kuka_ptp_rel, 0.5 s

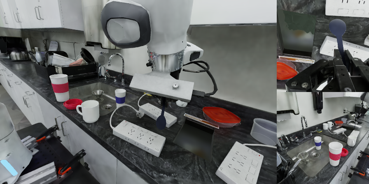R joints -19 -6 -31 -137 32 143 -84, 392 -379 328, 45 4 -89, -14 99 -3, 10. Camera 25 -495 513, 78 50 -38, 56 -82 8

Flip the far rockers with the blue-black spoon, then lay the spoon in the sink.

PTP_REL {A1 0.07, A2 1.65, A3 -0.51, A4 -0.62, A5 2.93, A6 0.87, A7 -3.41}
GRIP(0.3)
